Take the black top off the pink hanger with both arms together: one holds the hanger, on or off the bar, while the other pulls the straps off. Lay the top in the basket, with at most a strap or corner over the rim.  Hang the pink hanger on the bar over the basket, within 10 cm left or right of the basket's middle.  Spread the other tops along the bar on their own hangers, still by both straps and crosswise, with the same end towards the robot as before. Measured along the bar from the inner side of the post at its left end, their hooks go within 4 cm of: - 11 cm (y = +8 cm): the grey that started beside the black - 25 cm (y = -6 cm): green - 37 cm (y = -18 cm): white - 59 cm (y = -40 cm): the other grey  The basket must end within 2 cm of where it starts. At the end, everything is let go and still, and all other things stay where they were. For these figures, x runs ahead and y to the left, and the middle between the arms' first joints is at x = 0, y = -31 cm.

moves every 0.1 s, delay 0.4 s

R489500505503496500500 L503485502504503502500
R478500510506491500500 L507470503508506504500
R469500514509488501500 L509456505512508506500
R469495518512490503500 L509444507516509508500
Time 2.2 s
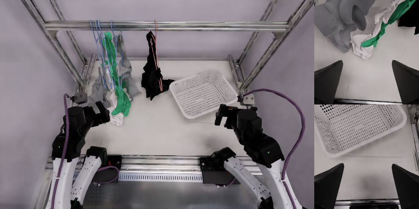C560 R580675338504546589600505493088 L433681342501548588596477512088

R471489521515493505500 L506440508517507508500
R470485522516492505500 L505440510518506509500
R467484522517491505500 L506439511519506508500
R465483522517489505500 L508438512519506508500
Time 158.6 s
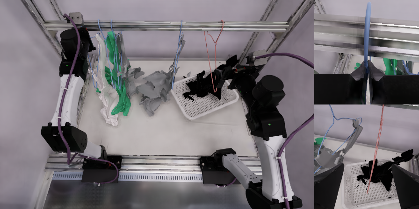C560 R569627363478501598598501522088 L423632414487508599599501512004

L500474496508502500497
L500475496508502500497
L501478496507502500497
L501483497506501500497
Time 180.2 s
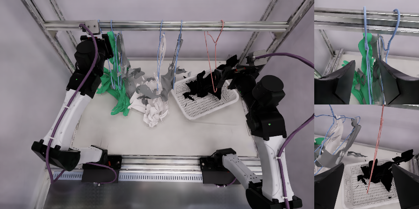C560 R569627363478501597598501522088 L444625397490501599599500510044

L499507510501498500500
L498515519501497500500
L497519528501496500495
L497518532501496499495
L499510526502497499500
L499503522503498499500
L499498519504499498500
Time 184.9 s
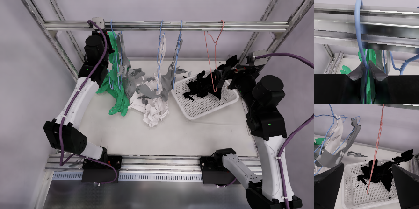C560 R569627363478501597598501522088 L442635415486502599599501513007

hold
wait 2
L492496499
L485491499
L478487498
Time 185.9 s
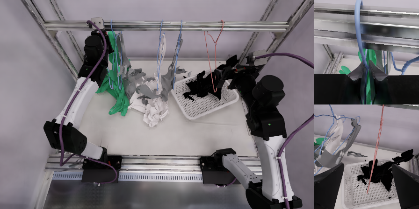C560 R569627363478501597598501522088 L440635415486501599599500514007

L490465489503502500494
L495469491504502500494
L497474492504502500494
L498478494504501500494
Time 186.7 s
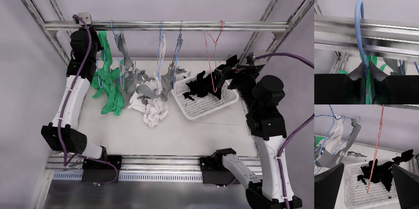C560 R569627363478501597598501522088 L431631414485505599599501515007

L498481496504500500494
L499489497503500500494
L499496498
hold
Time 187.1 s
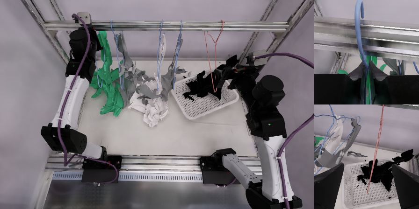C560 R569627363478501597598501522088 L431629413486505599599501514007

hold
L501503501
L501503501
L500503501
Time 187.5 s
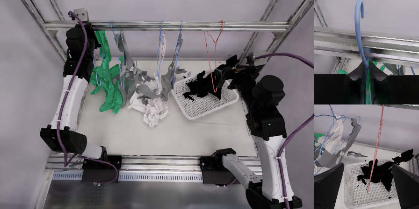C560 R569627363478501597598501522088 L430625412486501599599500514007

L500503501
L500503501
L501503501
L501503501
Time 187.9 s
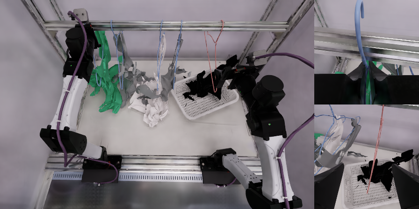C560 R569627363478501597598501522088 L430625412486501599599500514007

L500503501
L500503501
L500503501
L500503501
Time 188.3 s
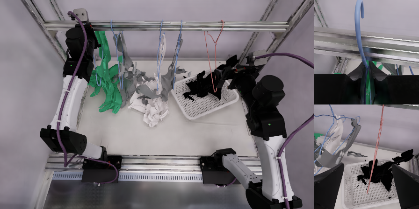C560 R569627363478501597598501522088 L430625412486501599599500514007

hold
hold
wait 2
L500493491
L500486481
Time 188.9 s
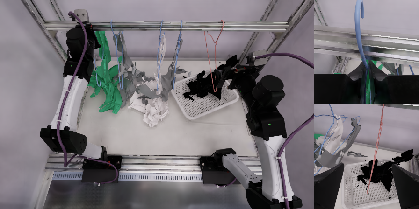C560 R569627363478501597598501522088 L430625412486502599599500514007

L501484467500501500494
L503485455500502500494
L505489449499504500494
L506497448497505501494
L507507467495504501494
L508512471493505501494
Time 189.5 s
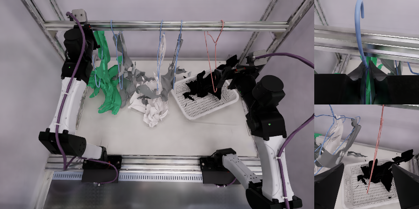C560 R569627363478501597598501522088 L430622408486500599599500514007

L508514472492505501494
L508516477492505501494
L506508469493505501494
L505501466494505501494
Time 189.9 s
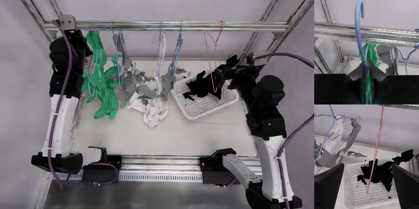C560 R569627363478501597598501522088 L429615391487494599599498513007

L505501469494505501494
L503497465494505501494
L502491461495505501494
L501490463496504501494
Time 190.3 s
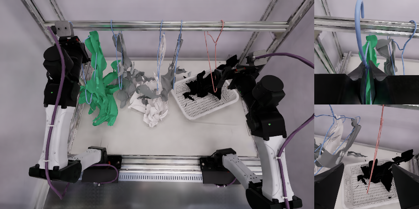C560 R569627363478501597598501522088 L429614382490496599600499510007

L500487461496504501494
L499487462496504501494
L500491470495503501494
L502486471496504501494
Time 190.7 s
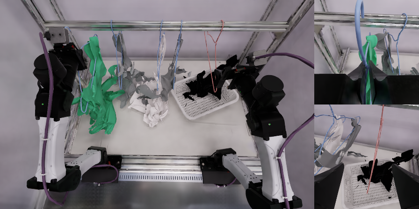C560 R569627363478501597598501522088 L430612371495498600600499505007

L504481471496504501494
L505471468498505501494
L505469471498504501494
L511479479496507501494
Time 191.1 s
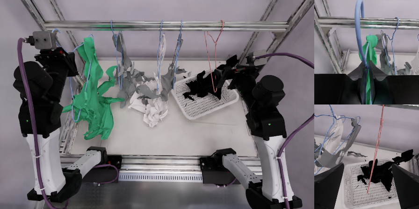C560 R569627363478501597598501522088 L429604359498495600600499502007

L516488487493510501494
L528503497490516502494
L538512503489521503494
L545520504489526503494
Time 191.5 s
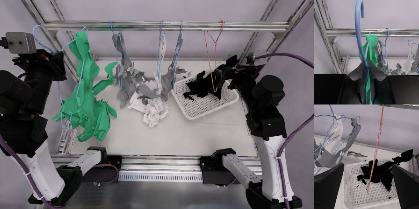C560 R569627363478501597598501522088 L430589345501486599600499499007

L544520502490525503494
L538514497493522503494
L540511494495523503494
L544512496495523503494
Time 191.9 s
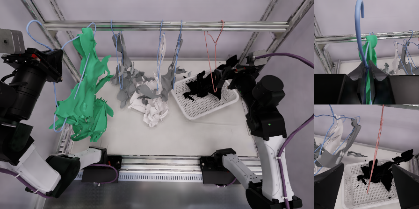C560 R569627363478501597598501522088 L438584340519486597598499480007

L543514500495519503494
L536520518494507504494
L526522534495495504494
L515518540496487503494
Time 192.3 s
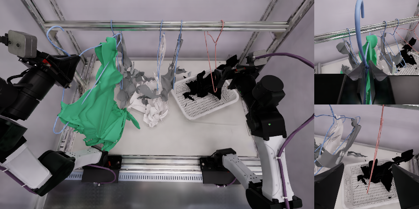C560 R569627363478501597598501522088 L449586336544489589590499456007

L516515541497487503494
L517513540498488502494
L519514538498489502494
L523520543496489503494
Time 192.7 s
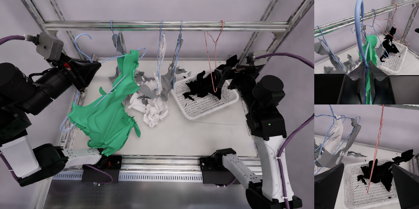C560 R569627363478501597598501522088 L462593338558497581581499442007

L525523544495489503494
L523521540495490503494
L521522542495489502494
L517521544495487501494
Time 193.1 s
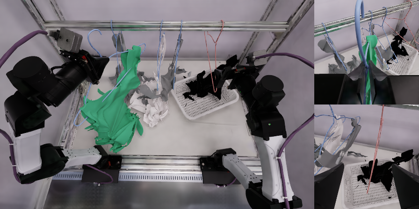C560 R569627363478501597598501522088 L465597347549500587587500451007

L513519539496487501494
L509518541496485500494
L509519544496484500494
L507518539496485500494
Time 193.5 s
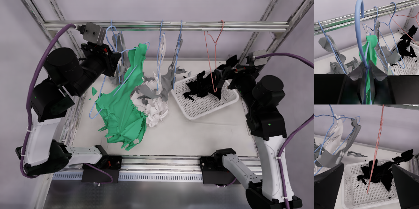C560 R569627363478501597598501522088 L472603358543505590590501457007

L508522543496485501494
L508524544496485501494
L505520537497487500494
L504520538497488500494
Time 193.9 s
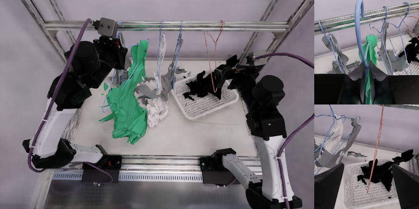C560 R569627363478501597598501522088 L475607369532507594595501467007

L504520535497490500494
L502518534498490499494
L503516527498492500494
L503516523498493500494
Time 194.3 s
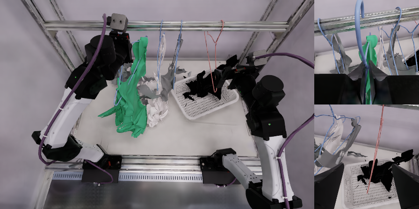C560 R569627363478501597598501522088 L478612379522510597598502478007

L502515520498494500494
L501515520499494500494
L501516520498495500494
L503516519498495501494
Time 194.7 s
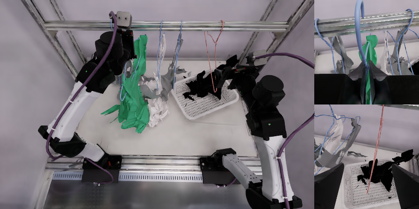C560 R569627363478501597598501522088 L478615387516510598599501484007

L503515518497496501494
L503516517497496501494
L502516516497496501494
L502514513498496500494
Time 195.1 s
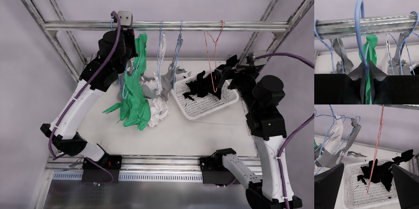C560 R569627363478501597598501522088 L478617391513509599599501487007

L502513511498497500494
L503513509497497501494
L502512508497497501494
L502511507497497501494
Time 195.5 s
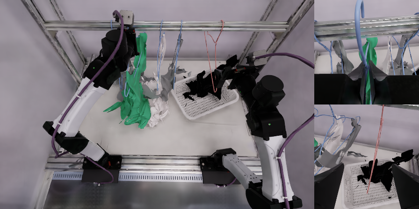C560 R569627363478501597598501522088 L478618393512509599599501488007

L501511507497497501494
L501510506497497501494
L500506504
L499502501
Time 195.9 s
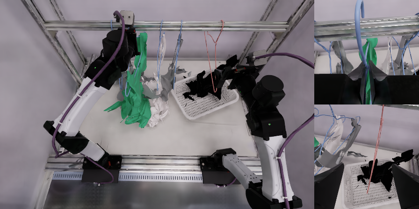C560 R569627363478501597598501522088 L479619394511509599599501489007

L498498498
L497496497
L498496497
L499497497
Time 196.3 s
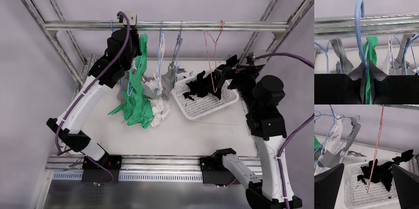C560 R569627363478501597598501522088 L479622397509512599600501491007

L499498498
hold
L500498499
L500498499
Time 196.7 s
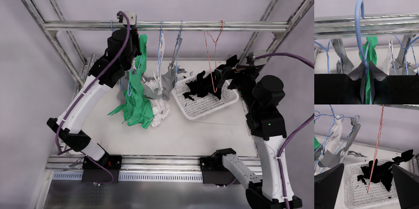C560 R569627363478501597598501522088 L479622396508512599600501492007

L500498499
hold
hold
L501502511499501500494
